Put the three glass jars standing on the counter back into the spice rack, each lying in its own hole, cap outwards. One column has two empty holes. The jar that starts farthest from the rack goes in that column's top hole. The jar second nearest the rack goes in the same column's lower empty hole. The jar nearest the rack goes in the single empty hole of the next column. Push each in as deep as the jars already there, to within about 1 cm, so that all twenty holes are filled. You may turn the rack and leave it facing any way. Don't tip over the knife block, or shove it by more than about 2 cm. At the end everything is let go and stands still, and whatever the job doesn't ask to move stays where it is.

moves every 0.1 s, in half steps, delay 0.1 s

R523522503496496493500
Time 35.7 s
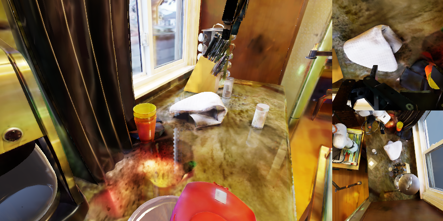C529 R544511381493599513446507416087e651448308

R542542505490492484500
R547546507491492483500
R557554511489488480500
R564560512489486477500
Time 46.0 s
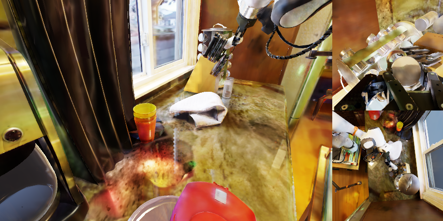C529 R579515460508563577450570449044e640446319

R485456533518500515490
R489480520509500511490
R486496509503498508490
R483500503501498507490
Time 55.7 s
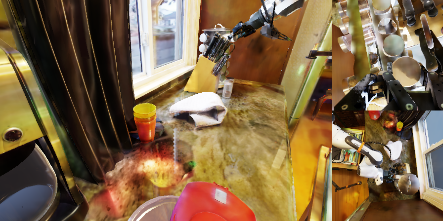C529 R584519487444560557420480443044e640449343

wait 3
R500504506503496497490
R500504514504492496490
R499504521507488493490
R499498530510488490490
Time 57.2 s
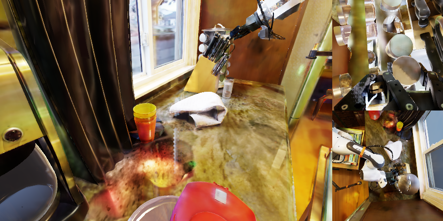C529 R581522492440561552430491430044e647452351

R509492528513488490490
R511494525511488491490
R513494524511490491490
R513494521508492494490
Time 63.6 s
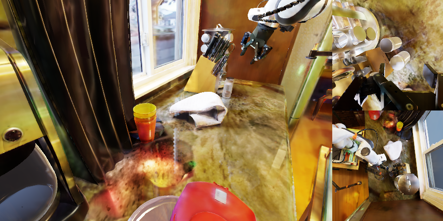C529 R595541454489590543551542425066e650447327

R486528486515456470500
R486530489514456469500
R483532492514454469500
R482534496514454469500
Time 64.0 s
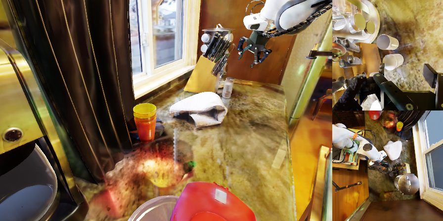C529 R593545451495588547572536440066e649447327

R480534497514454472500
R480534500514454472500
R479534502513454473500
R476534504511452472500
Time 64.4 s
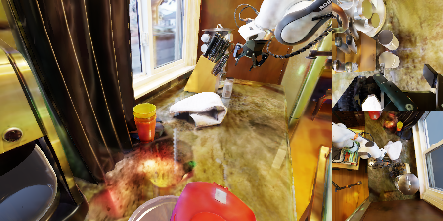C529 R590550451498585552588526460066e645446328

R475534506511452472500
R473534507510452473500
R479526507507466482500
R480524509507468484500
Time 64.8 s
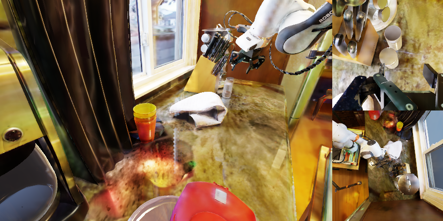C529 R587555451499583556597514480066e641446331

R480518511506470486500
R480516511506470486500
R482512513506476489500
R482510516506478489500
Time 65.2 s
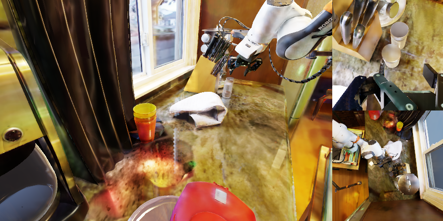C529 R585558451499582558599507493066e639447333

R482508516504478490500
R480510517504476490500
R480510517504476490500
R485506516504482493500
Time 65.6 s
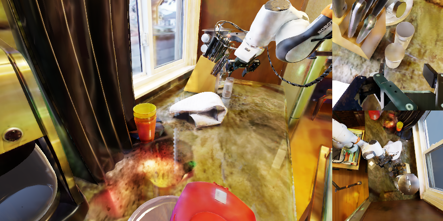C529 R584560451498581559600501502066e637447335

R489502514503488497500
R490498513503492500500
R492496511501494501500
R493496510
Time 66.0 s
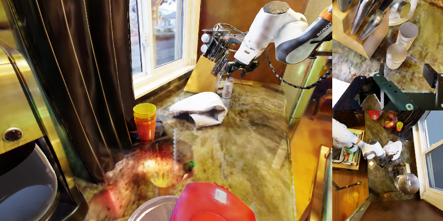C529 R583561452498580560600499505066e636447336

R493496510
R494496509
R496498507
R497500503
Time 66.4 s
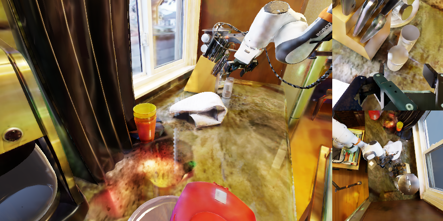C529 R582560453496580560600500507066e635447336

hold
hold
hold
hold
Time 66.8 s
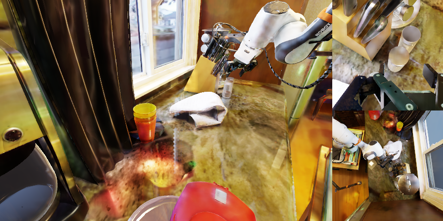C529 R582560453496580560600499507066e635447337

R499516513
R496532527
R495550542
R495562554
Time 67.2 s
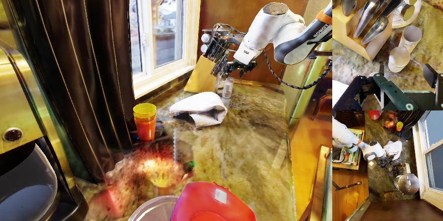C529 R582563455495580560600500508066e632448340

R493564552
R495560545
R495550534
R497540523
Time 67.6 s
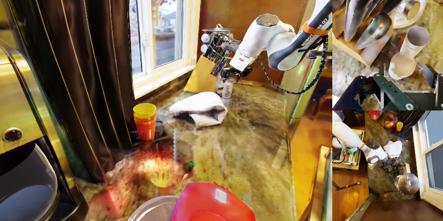C529 R581572461496581559600499508066e625451347

R499526516
R499516510
R499508507503502503491
R499502504503502503491
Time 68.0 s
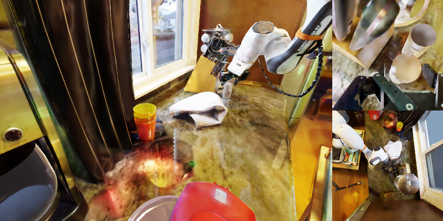C529 R581576463496581559600499508064e622453351

R500500503503502503488
R501498501503502500495
hold
hold
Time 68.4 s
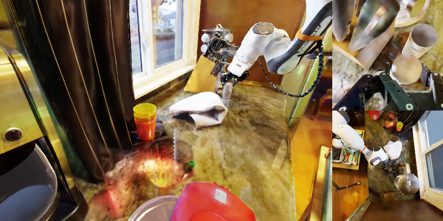C529 R581576463495580559600499508051e621454352

hold
hold
hold
hold
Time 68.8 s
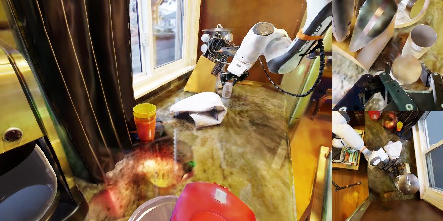C529 R581575463495580560600500508051e621454352

hold
hold
R503500500500502500460
R503500500500502500460
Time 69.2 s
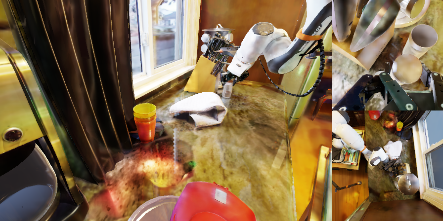C529 R581575463496580560600500508049e621454352

R500500500500502500460
R500500500500500500460
R500500500500500500460
R500500500500500500460
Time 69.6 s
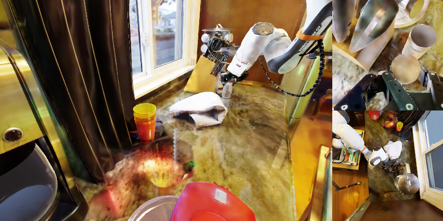C529 R581575463496580560600500507045e622453351

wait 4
R508476489
R517450477
R539422452499504501490
R558398422499506504490
R565406426494518511490
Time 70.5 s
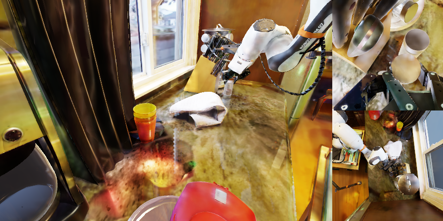C529 R584569462498579561600500504045e626451347

R563422439492530517490
R556444460490538521490
R549460479489540523490
R542470488487542524490
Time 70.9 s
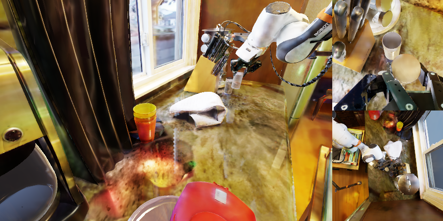C529 R592559458502581559598508485045e636447337

R540472497489544526490
R537472500487544527490
R533468504489546528490
R528464508489546528490
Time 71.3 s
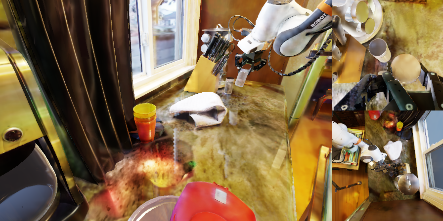C529 R598557459506584553590518462045e638447335

R524464510489546528490
R518464510490546530490
R516466510489546531490
R514466508489546531490
